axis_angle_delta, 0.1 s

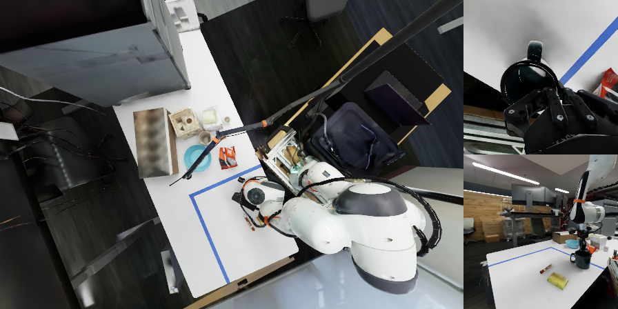R 217 250 87, 3 -1 -100, 96 28 2, 13. Camera 377 223 1081, 3 -2 -100, -70 -71 0

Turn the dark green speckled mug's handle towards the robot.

position: -0.6 0.6 0.8; rotation: 0.58 0.74 -0.33 1.6; gripper: 0.0
